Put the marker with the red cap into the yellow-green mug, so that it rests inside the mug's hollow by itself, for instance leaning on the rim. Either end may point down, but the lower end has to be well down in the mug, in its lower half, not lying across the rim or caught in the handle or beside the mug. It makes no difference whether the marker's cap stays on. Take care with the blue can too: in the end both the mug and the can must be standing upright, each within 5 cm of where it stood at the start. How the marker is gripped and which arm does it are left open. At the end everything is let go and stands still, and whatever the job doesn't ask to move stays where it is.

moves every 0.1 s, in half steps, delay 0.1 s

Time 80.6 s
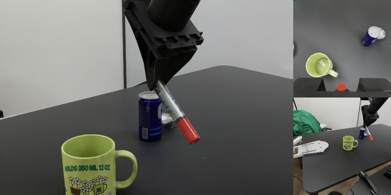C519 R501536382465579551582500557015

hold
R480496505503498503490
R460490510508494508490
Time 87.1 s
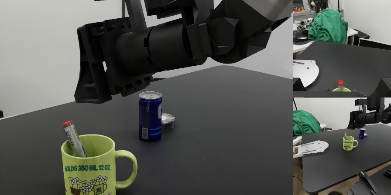C519 R476539382424529558561500579047

R515496489
R515496489
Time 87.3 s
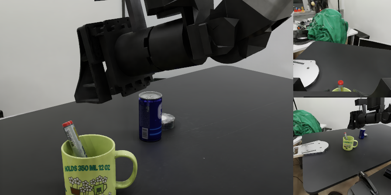C519 R476539381424529558561500579047

R512496493
R507496496
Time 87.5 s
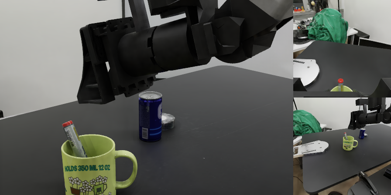C519 R477538381424529558561500579047

R503500497
hold
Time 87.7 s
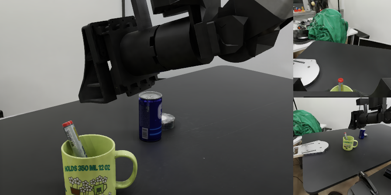C519 R478538380424529558561500579047

hold
hold
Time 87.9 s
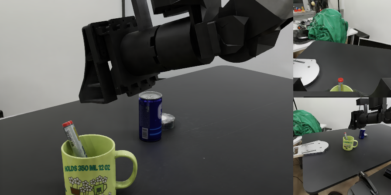C519 R478538380424529558561500579047

hold
hold
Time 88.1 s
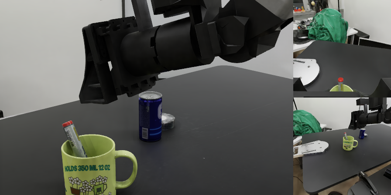C519 R478538380424529558561500579047

hold
hold
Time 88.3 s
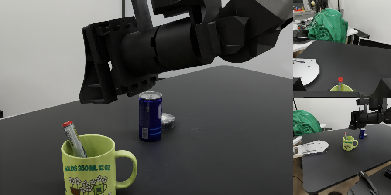C519 R478538380424529558561500579047

hold
hold
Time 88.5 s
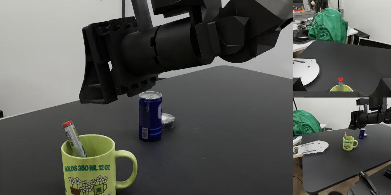C519 R478538380424529558561500579047

hold
hold
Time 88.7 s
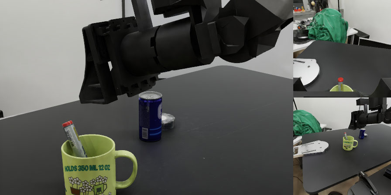C519 R478538380424529558561500579047

hold
hold
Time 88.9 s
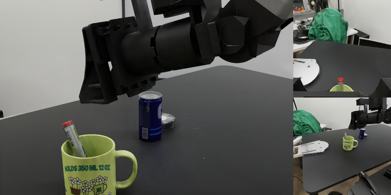C519 R478538380424529558561500579047

done
